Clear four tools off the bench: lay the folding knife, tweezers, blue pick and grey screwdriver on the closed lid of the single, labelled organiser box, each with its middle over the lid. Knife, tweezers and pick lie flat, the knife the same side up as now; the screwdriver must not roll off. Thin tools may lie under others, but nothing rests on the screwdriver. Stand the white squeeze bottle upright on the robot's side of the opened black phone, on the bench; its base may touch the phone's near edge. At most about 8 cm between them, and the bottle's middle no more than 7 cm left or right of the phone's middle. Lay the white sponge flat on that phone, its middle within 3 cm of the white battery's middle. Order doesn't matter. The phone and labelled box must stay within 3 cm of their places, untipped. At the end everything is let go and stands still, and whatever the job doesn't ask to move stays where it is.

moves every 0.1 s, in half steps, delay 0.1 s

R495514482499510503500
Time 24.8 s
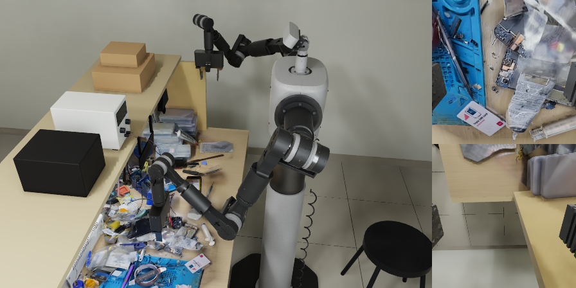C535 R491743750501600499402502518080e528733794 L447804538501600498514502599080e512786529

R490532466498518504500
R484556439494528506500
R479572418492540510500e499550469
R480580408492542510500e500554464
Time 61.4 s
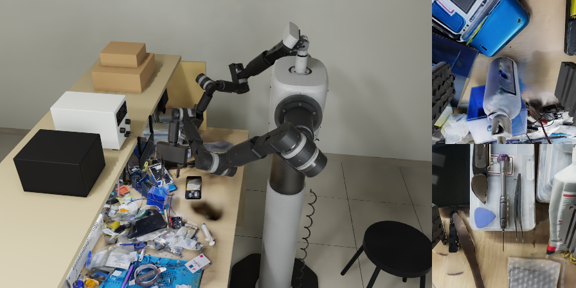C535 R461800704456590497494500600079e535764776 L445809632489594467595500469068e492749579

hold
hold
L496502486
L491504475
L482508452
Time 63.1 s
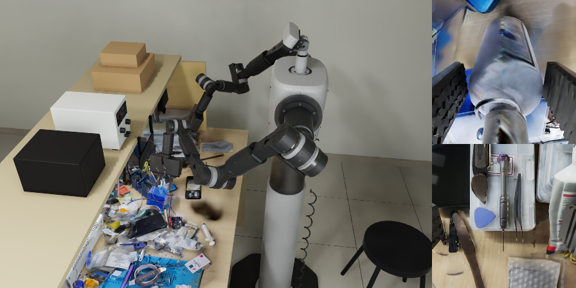C535 R461800704456590497494500600079e535764776 L440816617489594467595500468044e490758567

L500500500500500500487
L500500500500500500487
L500500500500500500487
L501484502
L502466506
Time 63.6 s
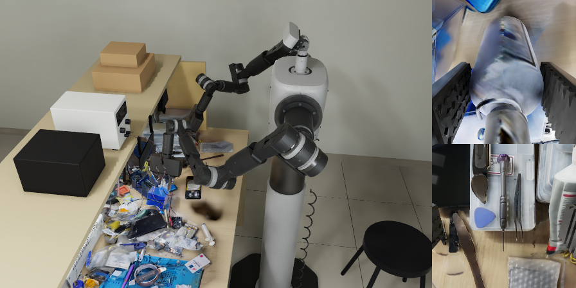C535 R461800704456590497494500600079e535764776 L440815617489594467595500468043e490758567

L525450517
L549436523
L580464531
L605494532
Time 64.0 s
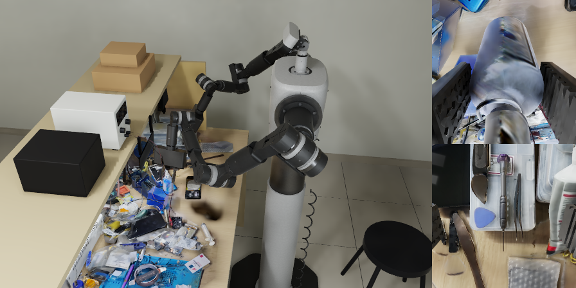C535 R461800704456590497494500600079e535764776 L447805619489594466595500469043e492758569

L616506531
L618506530
L618504530e569550531
L618504530e574546535
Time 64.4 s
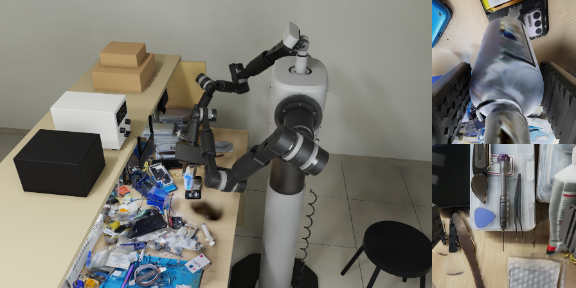C535 R461800704456590497494500600079e535764776 L474805626488593466595501469043e504768574

L611516530
L599526526
L560540515
L523554506
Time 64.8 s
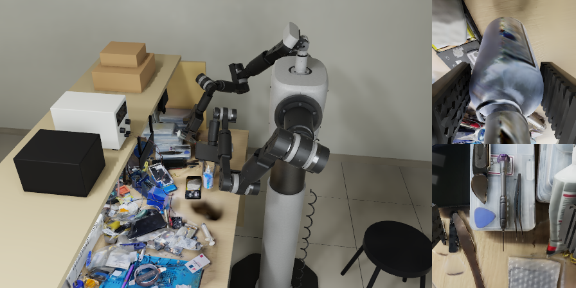C535 R461800704456590497494500600079e535764776 L493810631488594468595501468043e515776578

L510540501
L506524498
L502510499
hold
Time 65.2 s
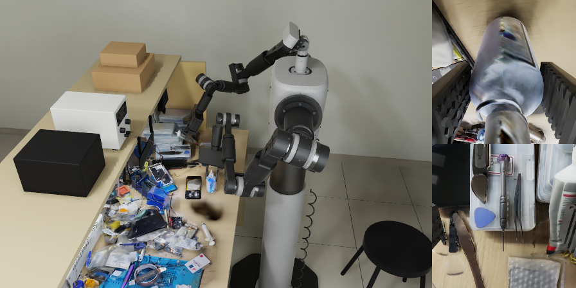C535 R461800704456590497494500600079e535764776 L494815632489594468595500468043e519778577

hold
hold
L500500500500500500525
L500500500500500500525
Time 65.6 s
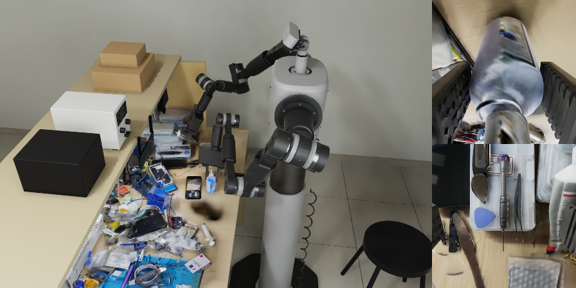C535 R461800704456590497494500600079e535764776 L494815632489594468595500468055e519778577

L500500500500500500513
hold
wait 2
L498486497
L498470494
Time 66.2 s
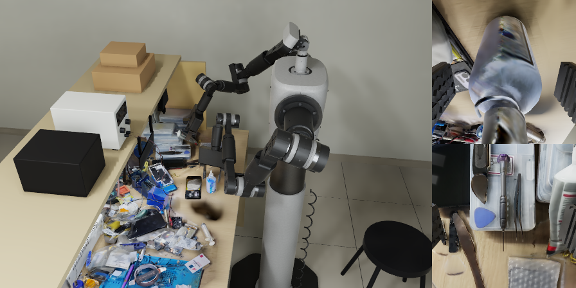C535 R461800704456590497494500600079e535764776 L494815631489594467595500468067e519778577

L495438489
L492414484
L481410479
L475412473
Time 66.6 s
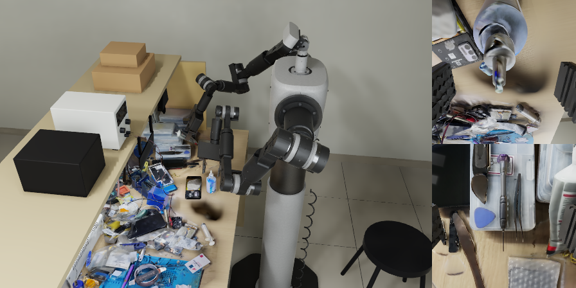C535 R461800704456590497494500600079e535764776 L493802627490594466595499468067e514775578

L471434471
L466454470
L475470476
L485482484
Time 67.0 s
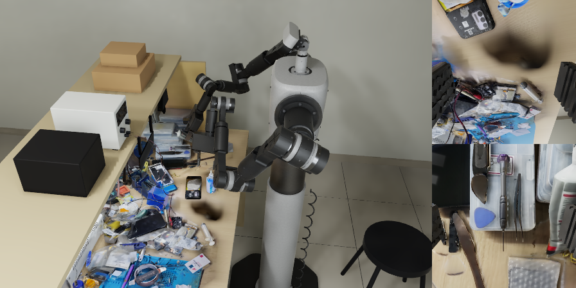C535 R461800704456590497494500600079e535764776 L488789622489594467595500468067e508770577

L493492493e481490489
Le485492491
L496498498
hold
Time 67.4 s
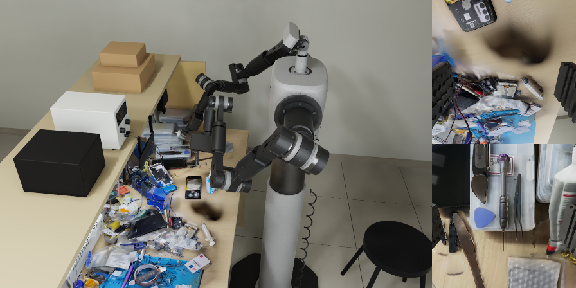C535 R461800704456590497494500600079e535764776 L486787620490594467595499468068e505769575

hold
hold
hold
hold
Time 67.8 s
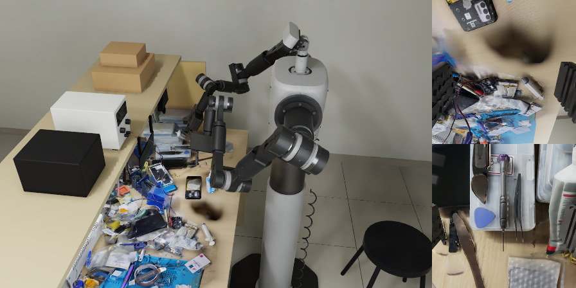C535 R461800704456590497494500600079e535764776 L486787620489594467595500468068e505769575

hold
hold
hold
hold
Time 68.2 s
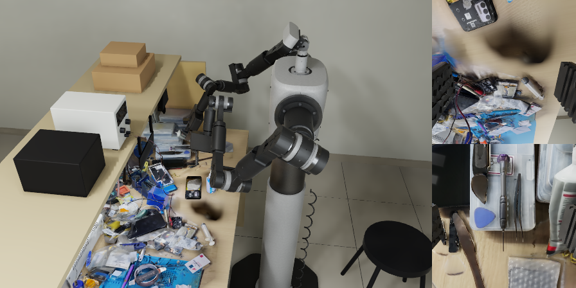C535 R461800704456590497494500600079e535764776 L486787620489594467595500468068e505769575

hold
hold
hold
hold
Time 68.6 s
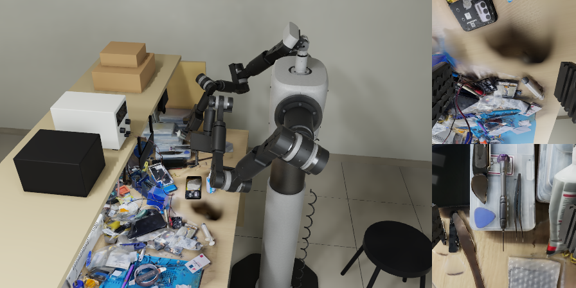C535 R461800704456590497494500600079e535764776 L486787620489594467595500468068e505769575

hold
